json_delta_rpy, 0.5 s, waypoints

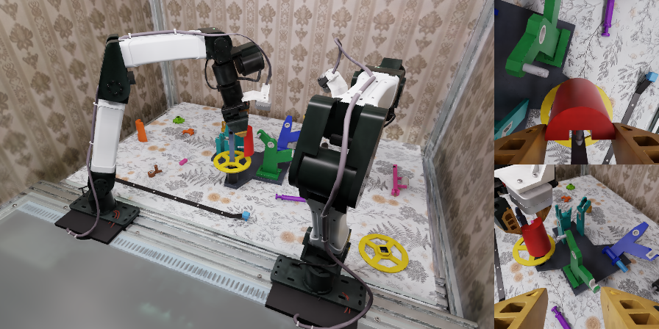R 270 -205 276, 42 79 -45, 89 -46 1, 39. L 268 -14 204, 7 -26 -96, -94 -35 3, 47. Camera -405 -304 598, 76 31 -58, 38 -92 0

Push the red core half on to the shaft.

{"right": {"position": {"x": 0.0, "y": 0.0, "z": -0.2}, "grip": 0.43}, "left": {"position": {"x": 1.6, "y": -2.8, "z": -12.9}, "rotation": {"roll": -0.5, "pitch": -1.6, "yaw": 0.0}, "grip": 0.02}}
